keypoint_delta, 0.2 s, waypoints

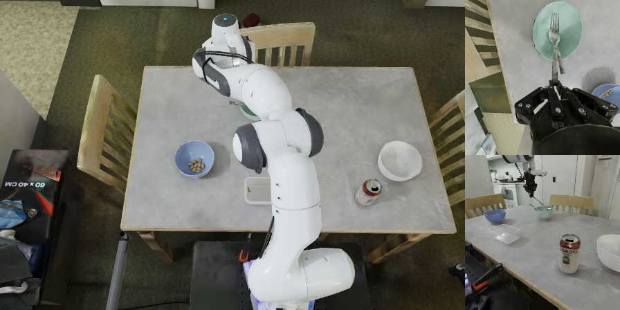R -30 1176 886, 1 100 3, -3 3 -100, 15. Camera 1333, 0 89 45, 100 1 0

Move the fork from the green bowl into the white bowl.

R500460498499501477500499507
